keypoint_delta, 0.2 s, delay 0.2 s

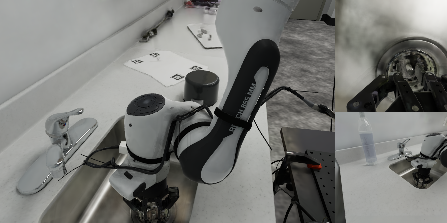R -40 569 348, 0 100 0, 100 0 5, 30. Camera 406, 0 58 82, 100 0 0

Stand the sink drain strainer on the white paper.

R499500500529499502469499499
